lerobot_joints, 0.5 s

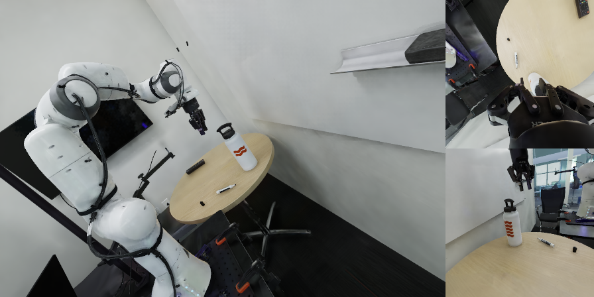R joints 38 5 7 -110 8 112 75, 375 421 325, -15 5 -99, 55 83 -4, 44. Camera 269 -598 598, 12 92 -37, 77 -32 -55
{"j1.pos": 37.7, "j2.pos": 5.4, "j3.pos": 7.3, "j4.pos": -110.1, "j5.pos": 8.4, "j6.pos": 111.6, "j7.pos": 75.5, "grip.pos": 50}

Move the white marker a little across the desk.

{"j1.pos": 37.0, "j2.pos": -0.2, "j3.pos": 7.5, "j4.pos": -126.5, "j5.pos": 19.9, "j6.pos": 119.3, "j7.pos": 64.9, "grip.pos": 50}
